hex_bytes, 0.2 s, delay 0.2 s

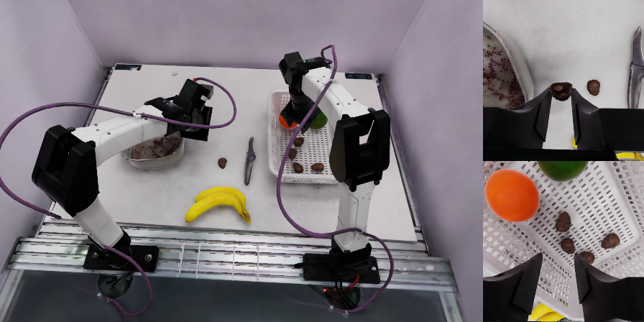R 172 706 560, 26 93 25, 75 -3 -65, 46. L -136 713 535, 12 80 58, 98 1 -21, 29. Camera 821, -1 85 52, 100 1 0

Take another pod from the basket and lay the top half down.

7D380C8CF7B07FC8B17237378A48F57FD903816AE7
